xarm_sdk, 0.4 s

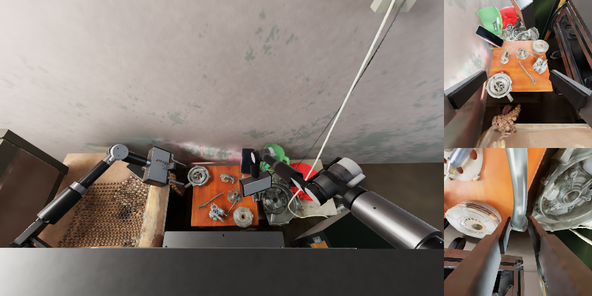R 443 -172 73, -35 -12 -93, 33 -94 0, 20. L 499 190 267, 2 -71 -70, -100 -1 -1, 82. Base. Camera 146 0 1074, 52 1 -85, 0 -100 -1
right.set_servo_cartesian([442.8, -172.1, 73.0, -179.7, 22.0, 19.6])
right.set_gripper_position(212)
left.set_servo_cartesian([499.2, 189.7, 267.0, -179.4, -45.3, -89.6])
left.set_gripper_position(848)
base.move(0.0, 0.0, 0.0)

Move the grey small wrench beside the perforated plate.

right.set_servo_cartesian([442.8, -172.7, 66.2, -179.7, 22.1, 19.6])
right.set_gripper_position(148)
left.set_servo_cartesian([498.8, 189.6, 266.1, -179.5, -45.3, -89.5])
